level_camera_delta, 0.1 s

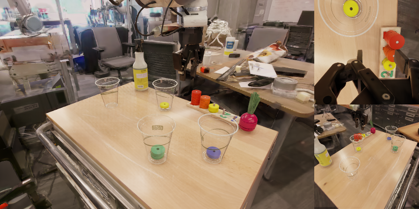R 105 213 605, 0 100 2, 74 -1 67, 56. Camera 355, -1 47 88, 100 2 0

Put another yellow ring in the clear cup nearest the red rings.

R538504492498499501504
